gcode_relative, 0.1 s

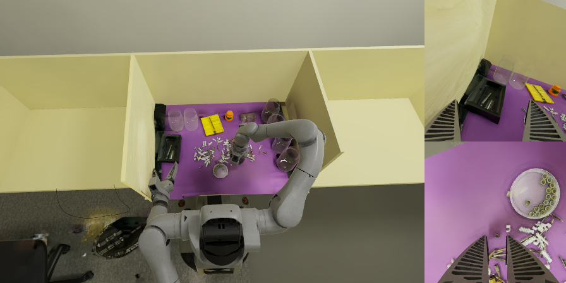R 418 -140 30, -1 0 -100, 41 91 0, 33. L 348 265 157, 92 1 -39, 14 -94 30, 119. Camera -121 33 1352, 46 -2 -89, -4 -100 0

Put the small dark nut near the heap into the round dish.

T1 G91 G1 X0.3 Y0.1 Z-0.1 A0.0 B0.0 C0.0 S34.0
